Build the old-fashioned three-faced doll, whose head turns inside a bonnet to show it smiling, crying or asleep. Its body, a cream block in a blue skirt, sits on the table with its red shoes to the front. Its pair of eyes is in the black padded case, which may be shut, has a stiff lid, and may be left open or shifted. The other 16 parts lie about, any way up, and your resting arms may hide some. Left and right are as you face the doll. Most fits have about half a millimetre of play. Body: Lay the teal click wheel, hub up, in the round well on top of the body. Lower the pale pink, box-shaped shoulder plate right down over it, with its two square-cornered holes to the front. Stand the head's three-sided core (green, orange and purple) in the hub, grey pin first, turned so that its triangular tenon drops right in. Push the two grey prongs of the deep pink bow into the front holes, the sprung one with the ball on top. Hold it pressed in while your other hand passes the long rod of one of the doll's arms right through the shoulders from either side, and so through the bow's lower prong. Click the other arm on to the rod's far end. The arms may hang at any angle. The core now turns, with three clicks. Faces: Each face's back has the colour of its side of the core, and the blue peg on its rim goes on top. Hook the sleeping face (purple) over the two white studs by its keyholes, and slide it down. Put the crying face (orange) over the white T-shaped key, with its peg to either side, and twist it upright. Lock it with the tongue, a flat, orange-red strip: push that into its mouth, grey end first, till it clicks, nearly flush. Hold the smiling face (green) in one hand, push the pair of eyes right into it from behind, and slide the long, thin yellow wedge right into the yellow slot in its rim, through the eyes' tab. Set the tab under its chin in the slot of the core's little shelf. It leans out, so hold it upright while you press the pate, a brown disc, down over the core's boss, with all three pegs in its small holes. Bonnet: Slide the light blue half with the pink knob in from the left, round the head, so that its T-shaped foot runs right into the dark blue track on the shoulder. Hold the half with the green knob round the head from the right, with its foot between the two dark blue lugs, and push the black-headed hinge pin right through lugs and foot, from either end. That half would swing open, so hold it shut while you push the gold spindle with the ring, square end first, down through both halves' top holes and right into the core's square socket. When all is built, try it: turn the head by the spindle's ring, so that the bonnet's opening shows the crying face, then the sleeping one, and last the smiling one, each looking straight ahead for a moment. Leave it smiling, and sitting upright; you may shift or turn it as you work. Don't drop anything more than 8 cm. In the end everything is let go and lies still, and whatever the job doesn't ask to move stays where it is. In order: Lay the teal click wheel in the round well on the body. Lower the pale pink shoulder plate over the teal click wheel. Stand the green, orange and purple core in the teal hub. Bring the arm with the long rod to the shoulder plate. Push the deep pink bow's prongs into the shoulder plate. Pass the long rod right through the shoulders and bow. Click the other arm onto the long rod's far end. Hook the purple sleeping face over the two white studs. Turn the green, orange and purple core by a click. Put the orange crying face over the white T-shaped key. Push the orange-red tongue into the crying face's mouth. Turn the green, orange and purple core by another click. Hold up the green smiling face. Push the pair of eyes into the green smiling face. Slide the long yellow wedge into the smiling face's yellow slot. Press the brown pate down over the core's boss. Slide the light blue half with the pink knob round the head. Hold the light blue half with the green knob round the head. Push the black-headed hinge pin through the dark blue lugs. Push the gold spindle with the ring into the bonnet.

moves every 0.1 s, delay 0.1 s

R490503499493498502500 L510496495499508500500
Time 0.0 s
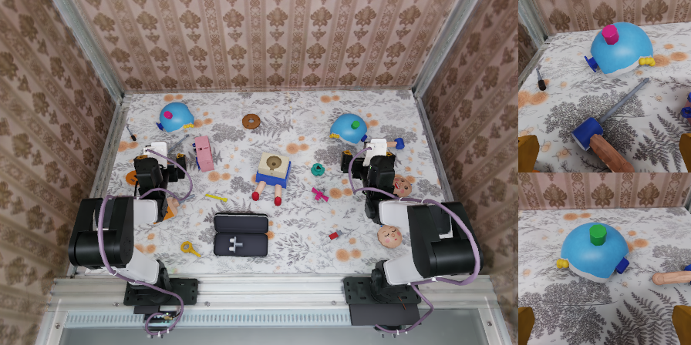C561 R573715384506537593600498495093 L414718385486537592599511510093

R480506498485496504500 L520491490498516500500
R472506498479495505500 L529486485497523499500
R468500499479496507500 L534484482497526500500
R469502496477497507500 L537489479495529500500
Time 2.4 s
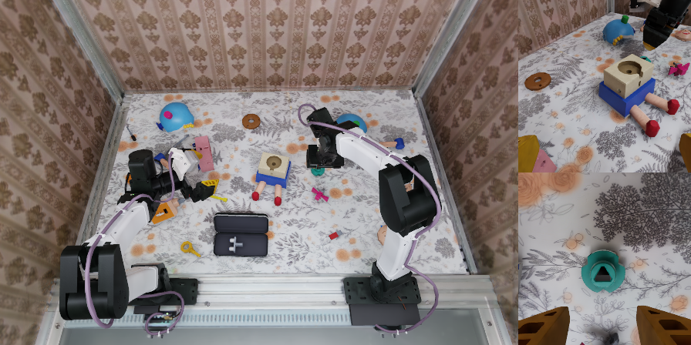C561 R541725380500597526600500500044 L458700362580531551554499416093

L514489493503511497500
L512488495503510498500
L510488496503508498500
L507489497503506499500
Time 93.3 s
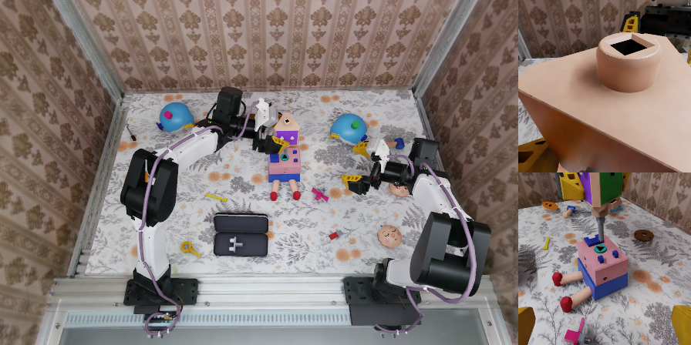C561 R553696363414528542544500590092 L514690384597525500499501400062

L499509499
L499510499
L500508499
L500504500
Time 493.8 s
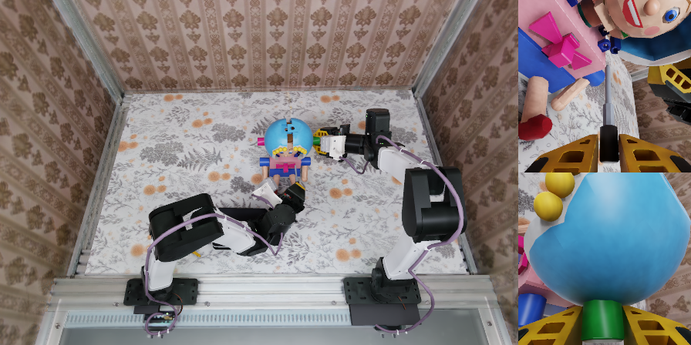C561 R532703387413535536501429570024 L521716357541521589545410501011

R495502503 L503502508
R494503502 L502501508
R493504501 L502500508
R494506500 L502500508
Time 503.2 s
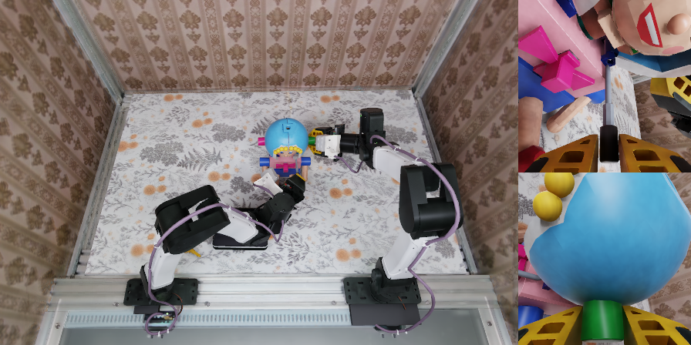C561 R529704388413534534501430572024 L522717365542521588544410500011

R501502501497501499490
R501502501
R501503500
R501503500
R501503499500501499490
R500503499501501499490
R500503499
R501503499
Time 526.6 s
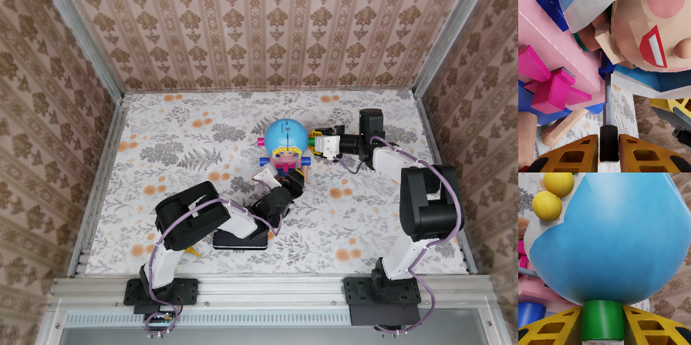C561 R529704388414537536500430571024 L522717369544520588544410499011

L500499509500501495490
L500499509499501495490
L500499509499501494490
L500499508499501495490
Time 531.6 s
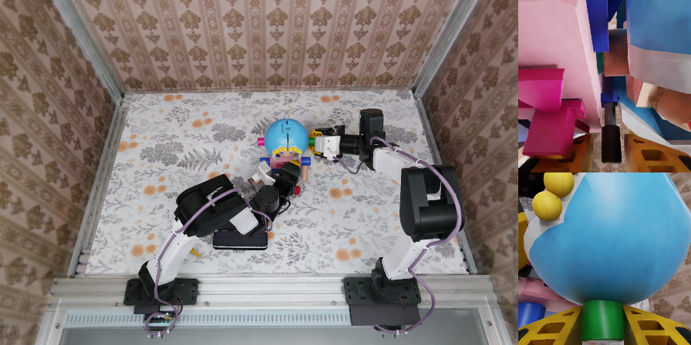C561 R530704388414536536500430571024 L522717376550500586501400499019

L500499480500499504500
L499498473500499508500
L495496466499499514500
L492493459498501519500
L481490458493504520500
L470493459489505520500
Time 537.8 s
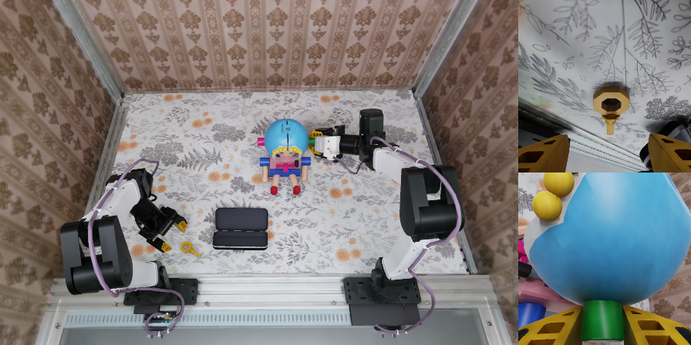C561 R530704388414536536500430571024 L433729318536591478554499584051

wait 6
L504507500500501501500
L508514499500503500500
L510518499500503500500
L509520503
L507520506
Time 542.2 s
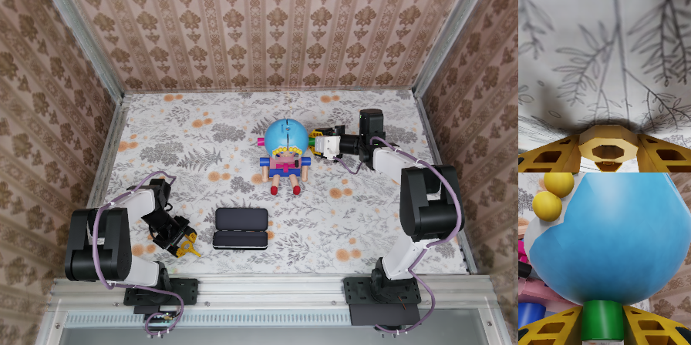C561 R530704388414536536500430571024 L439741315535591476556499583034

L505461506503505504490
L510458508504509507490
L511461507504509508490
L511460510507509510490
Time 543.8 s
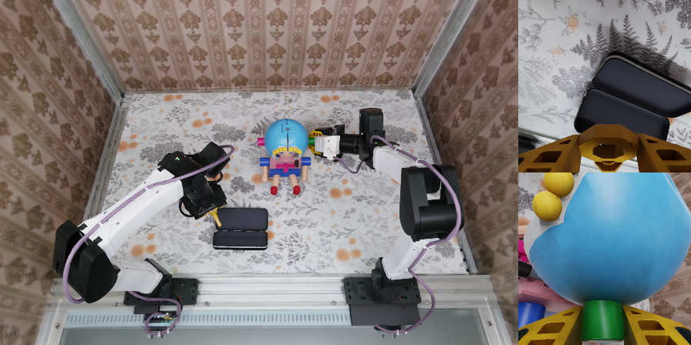C561 R529704388414537536499430571024 L461707334507599510589490544034

L521464537526510512490
L513472529521506509490
L514470531522506508490
L518467534524507508490
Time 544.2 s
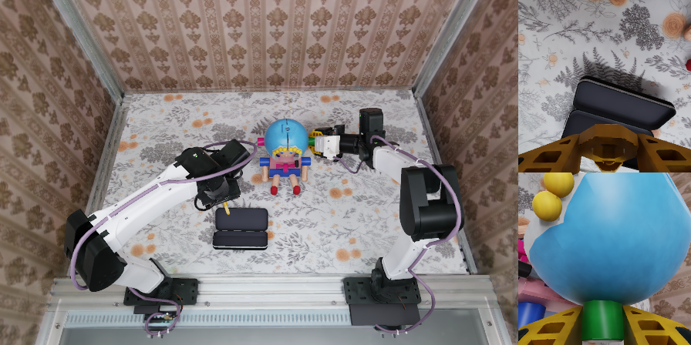C561 R529704388414537536499430571024 L467701340500597525594492533034

L519468531522507506490
L521466533523508506490
L523463536525508506490
L523464535523507504490
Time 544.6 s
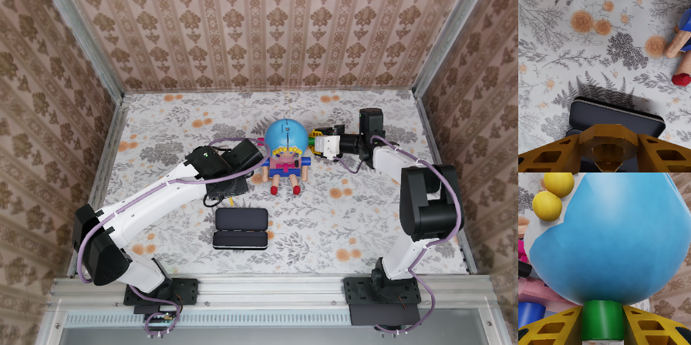C561 R529704388414537536499430571024 L472696346494592539597496524034

L527462536525507504490
L528459538527507504490
L527461535525506503490
L529458536526506503490
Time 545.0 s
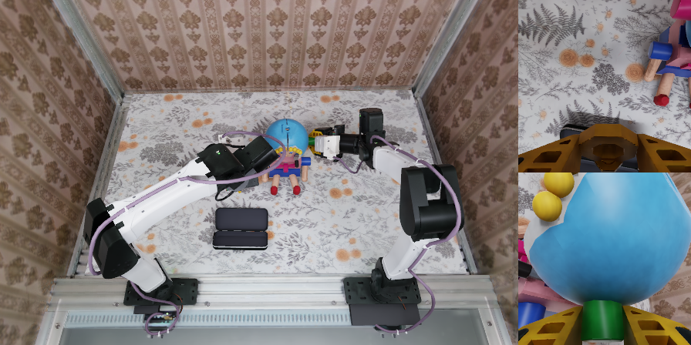C561 R529704388414537536499430571024 L478691353493584554599499515034

L530455537528505503490
L529456535527505502490
L531454536527504501490
L532451538528503501490
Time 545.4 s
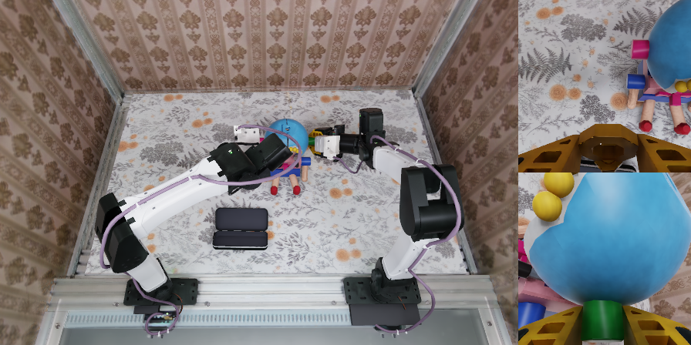C561 R529704388414537536499430571024 L485686359493575566600501509034

L533450537528502500490
L535451537529501499490
L535452537529501498490
L534452536528500497490
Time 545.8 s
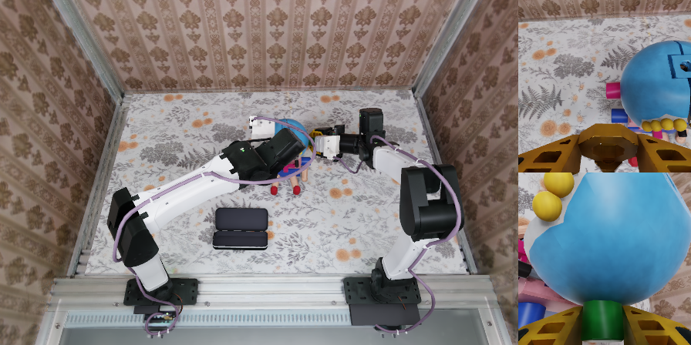C561 R530704388414537536499430571024 L494680369494561579600505503034

L535456536528500496490
L534459534527499494490
L532462531526498493490
L527465527523497493490
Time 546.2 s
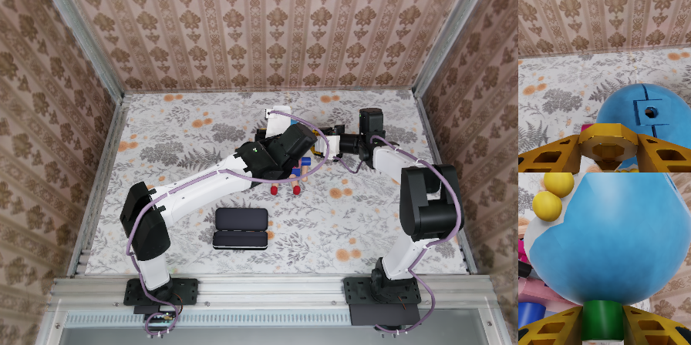C561 R530704388414537536499430571024 L502676377496548588600506501034

L520467520519497493490
L514472517516497493490
L510475515513496494490
L508480514512496494490
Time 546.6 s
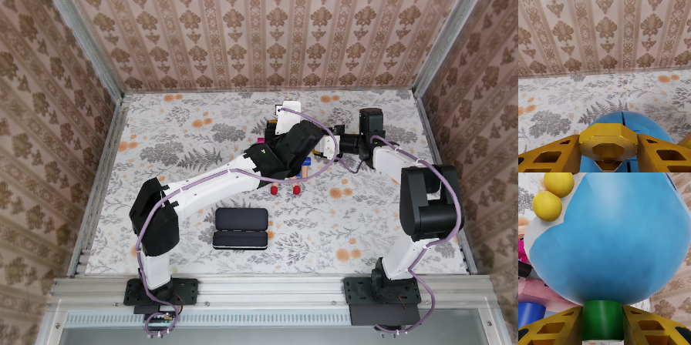C561 R530704388414537536499430571024 L509674383499536593600504500034

L506484512510496495490
L504485511509496495490
L503486511508495495490
L503489511507495496490
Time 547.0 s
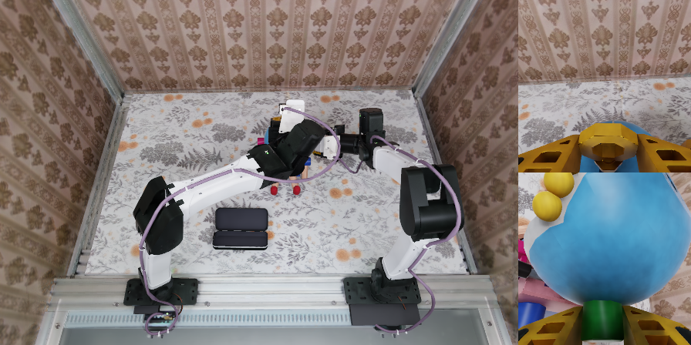C561 R530704388414537536499430571024 L511673385500532595600503499034

L503492511506496496490
L502489510506496496490
L501489509506496496490
L501489508505497497490
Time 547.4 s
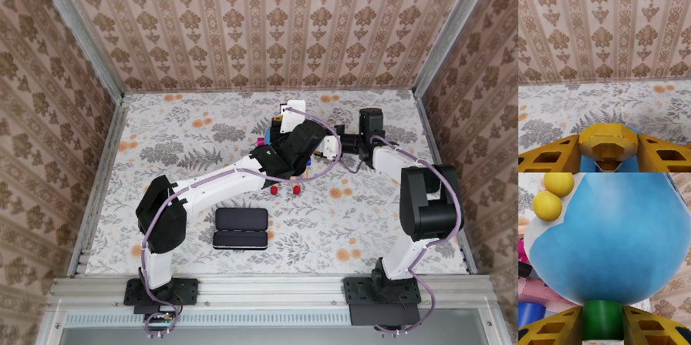C561 R529704388414537536499430571024 L512674386499531595600502500034

L501489507505497497490
L500489507505497497490
L500489507505497497490
L500489506505497497490
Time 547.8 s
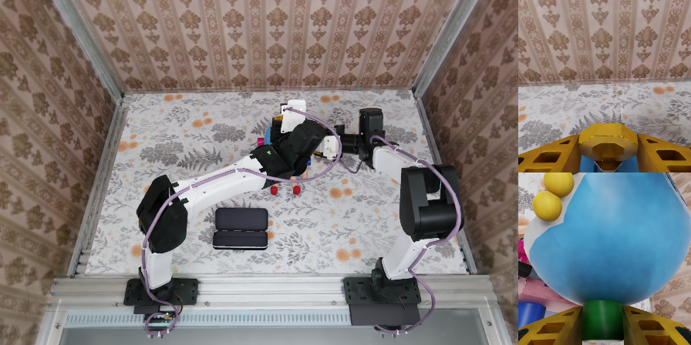C561 R529704388414537536499430571024 L512674387499530595600502501034

L500489504504497497490
L500489503503498498490
L500490501502499498490
L499491501
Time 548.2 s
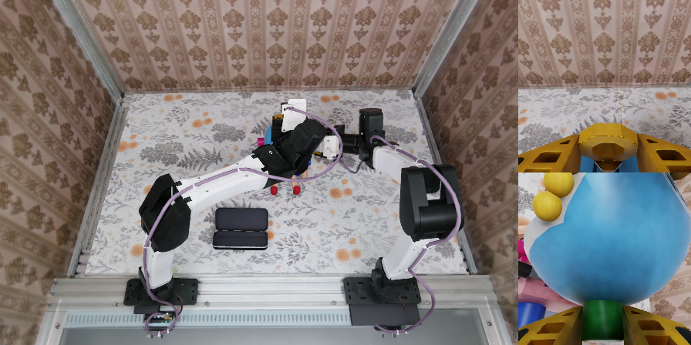C561 R529704388414537536499430571024 L512673388497528596600501503034

L499495500
L499496500
L499496499
L500497499
L500497499
L500498499
L500498499
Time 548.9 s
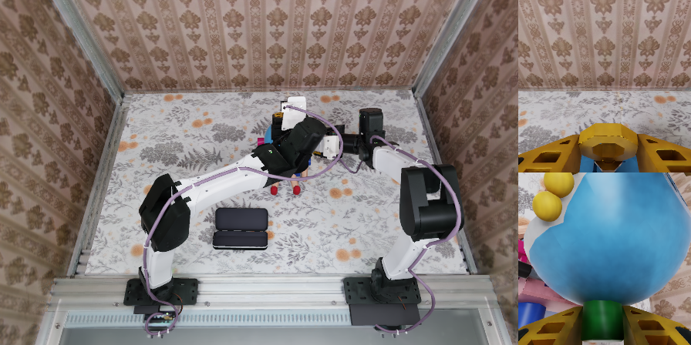C561 R529704388414537536499430571024 L512672388497527596600500503034

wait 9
L499501500
L500503500
L500505500500501500490
L500507500
L501509500500502500490
L501511500
L500514500
L500515500
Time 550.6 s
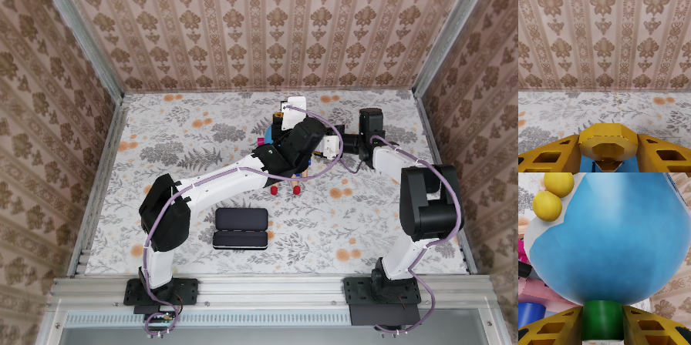C561 R529704388414537536499430571024 L512672388497526596600499503034

L500515500
L500515500
L500516500
L500516500
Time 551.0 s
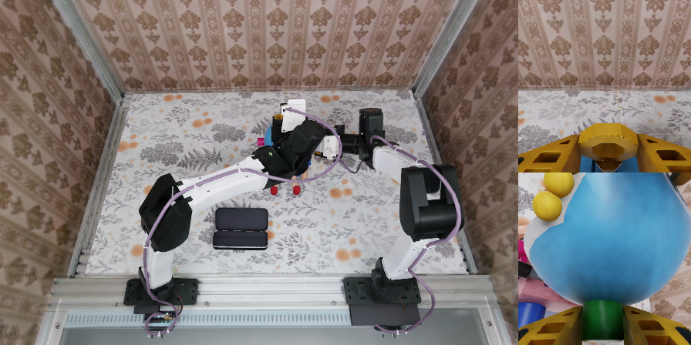C561 R529704388414537536499430571024 L512674388497526597600499503034

L500516500
L500516500
L500515500
L500515500499503501490
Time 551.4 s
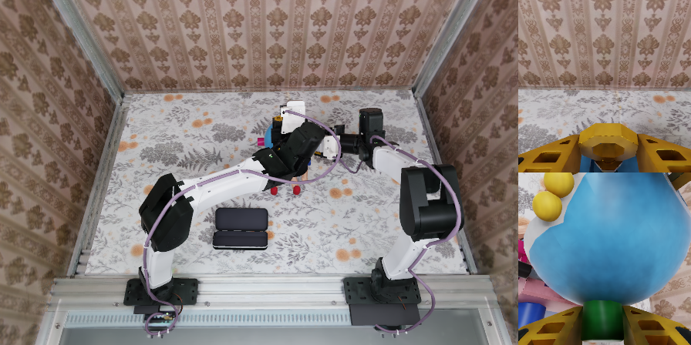C561 R529704388414537536499430571024 L512676388497526597600499503034

L500512500499503501490
L500512500499503501490
L500509500
L500509500
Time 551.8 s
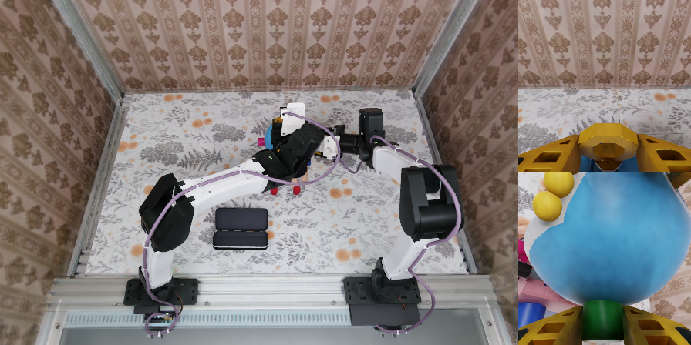C561 R529704388414537536499430571024 L512677388498526597600499502034

L500507500
hold
hold
L500497500
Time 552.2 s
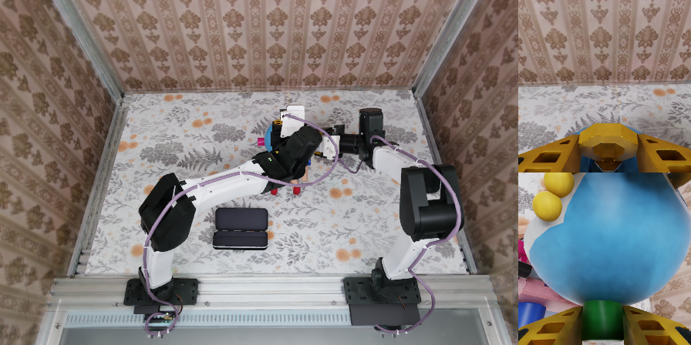C561 R529704388414537536499430571024 L512680388499527596600500501034

L500497500
L500498500
L500498500
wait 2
L500501500
L500503500
L500505500
L500507500
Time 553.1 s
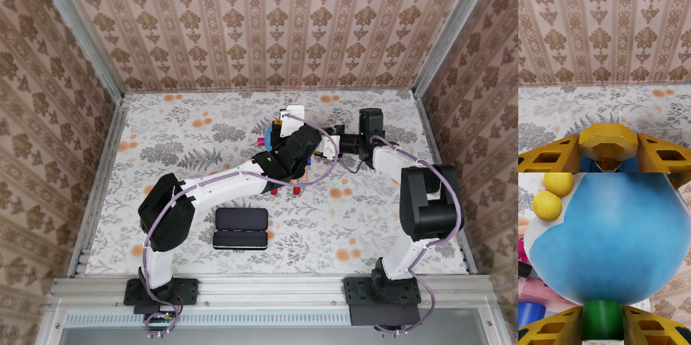C561 R529704388414537536499430571024 L512679388500526596600499500034

L500509500
L500510500
L500511500
L500512501
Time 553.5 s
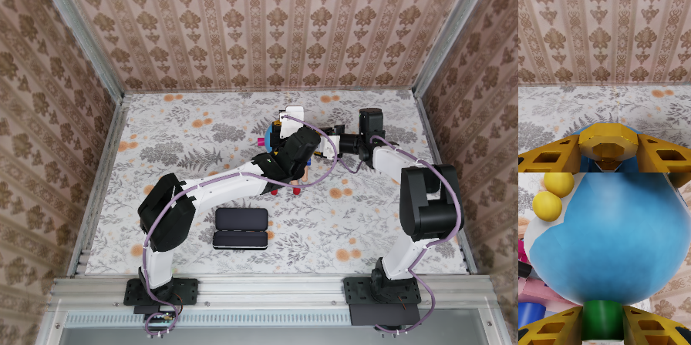C561 R529704388414537536499430571024 L512680388500526597600498500034

L500510501
L500509501
L500509501
L500509500
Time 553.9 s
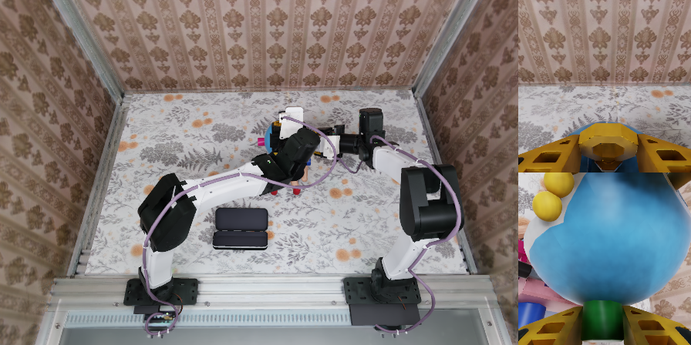C561 R529704388414537536499430571024 L512681388500525597600498500034

L500509500
L500509501
L500509500
L500509500
L500508500
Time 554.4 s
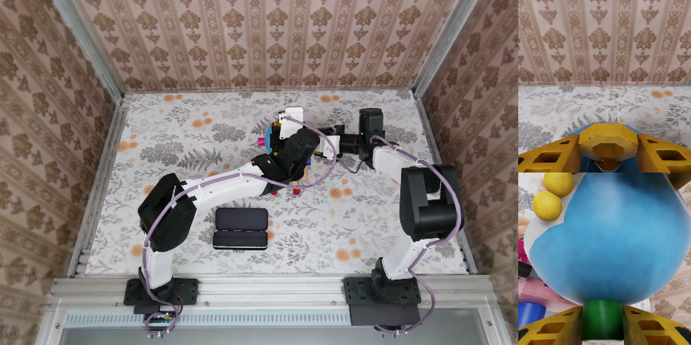C561 R529704388414537536499430571024 L512681388500525597600497500034

L500508500
L500508500
L500508500
L500508500
L500508500
L500507500
L500507500
L500507500
L500507500
L500506500
L500506500
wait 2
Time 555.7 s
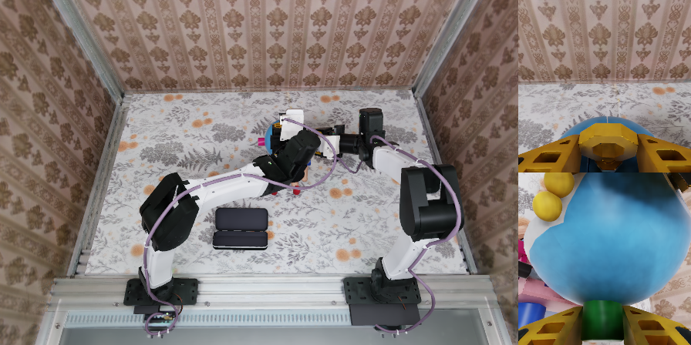C561 R529704388414537536499430572024 L512683388500526597600499500034

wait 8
L500499500500507500490
L501499500500514500490
L501499500500521500490
L502499500500525500490
L503499500501526500490
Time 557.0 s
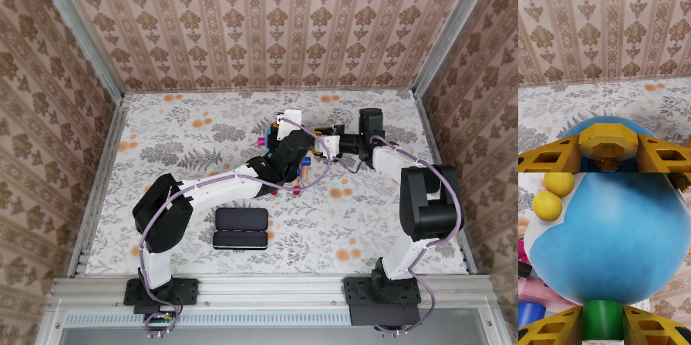C561 R529704388414537536499430571024 L512683388511527596599499489034

L503499500501526500490
L503499500501527500490
L503499499501527500490
L503499499501528500490
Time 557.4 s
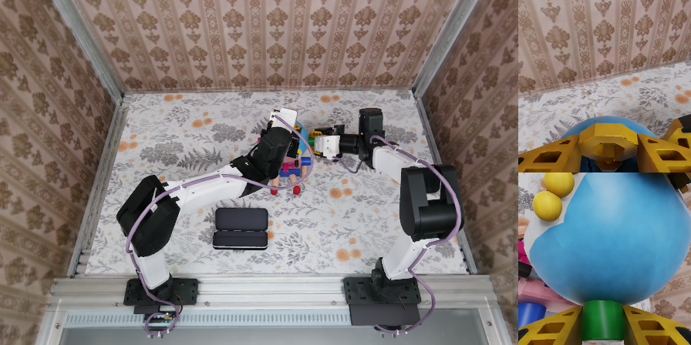C561 R529704388414537536499430572024 L513683388533527590594499466034

L503499498502527499490
L503499497502527499490
L503499497502527499490
L503498497502527499490
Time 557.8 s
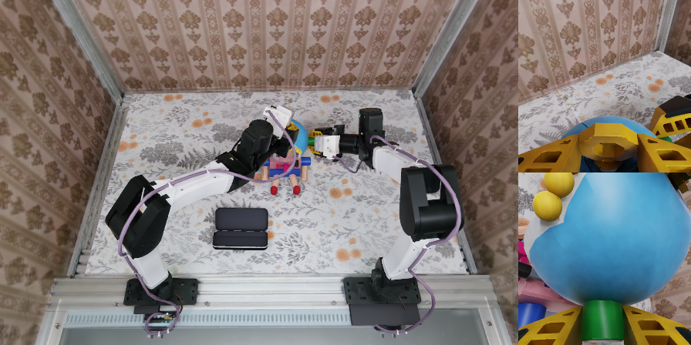C561 R529704388414538536500431572024 L514683389555528579582499443034

L502499496502527499490
L502499496502527499490
L502499496502527499490
L503499496502527499490
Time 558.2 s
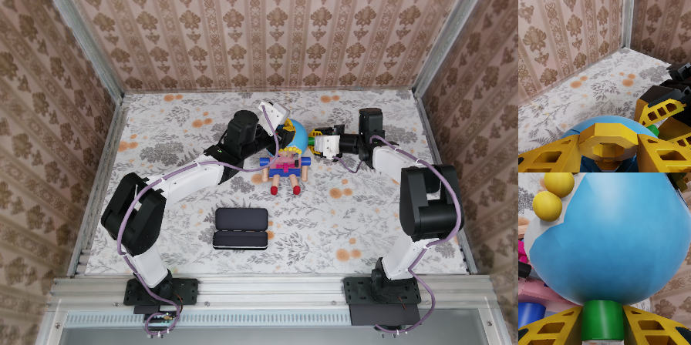C561 R529704388414538536499430571024 L514683388573528562565499424034

L503498497502527499490
L503498497502526500490
L502499497502526500490
L502499496502526500490
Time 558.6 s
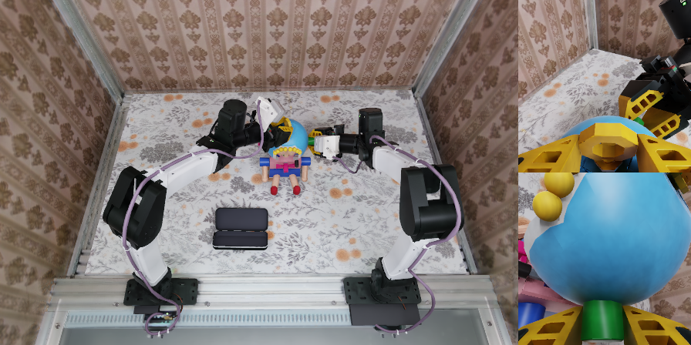C561 R529704388414538536499430571024 L514683388586527542544498410034

L502499496502526499490
L502499496502526499490
L501499496502527499490
L501499495501527499490
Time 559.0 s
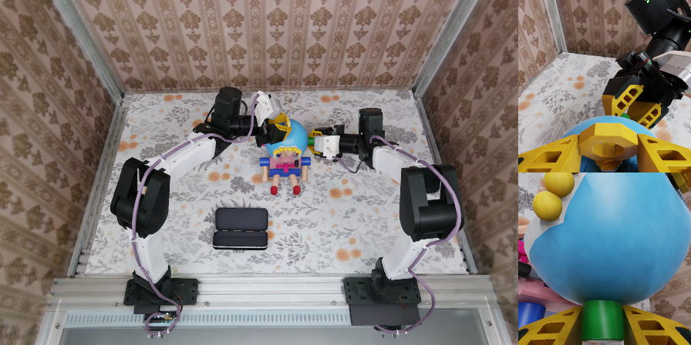C561 R529704388414538536499430571024 L514683388594527520521498402034

L501499495501526499490
L500499495502526499490
L499499494502526499490
L499499494502519498490
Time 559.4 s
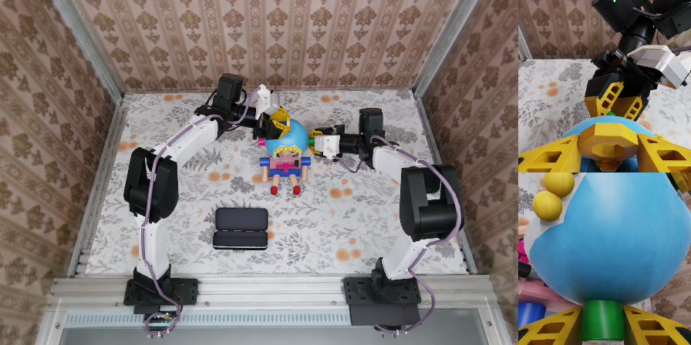C561 R529704388415538536500431572024 L515683387596527498499497400034

L499499494503511498490
L499499496503505498490
L500499498502503498490
L500499499501502498490
